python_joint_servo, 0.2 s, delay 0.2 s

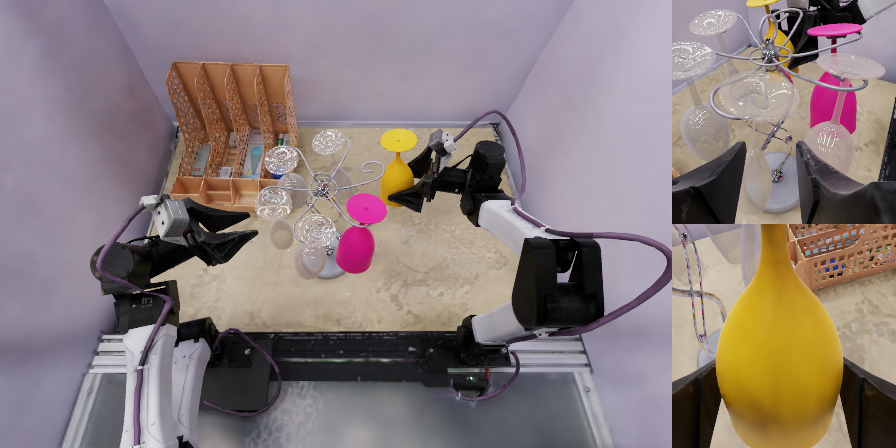R joints 0 88 49 24 -74 -7, 350 -138 222, 26 96 -8, 96 -26 -13, 79. L joints 13 27 29 19 72 -21, 179 173 333, 48 -87 10, -87 -49 0, 35. Camera -112 11 856, 48 -1 -87, -1 -100 0
right.servo_j([0.003, 1.531, 0.861, 0.412, -1.297, -0.118])
right.gripper.move(0.079)
left.servo_j([0.224, 0.470, 0.513, 0.338, 1.264, -0.361])
left.gripper.move(0.035)

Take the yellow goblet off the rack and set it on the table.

right.servo_j([0.018, 1.765, 0.974, 0.609, -1.271, -0.070])
right.gripper.move(0.064)
left.gripper.move(0.036)
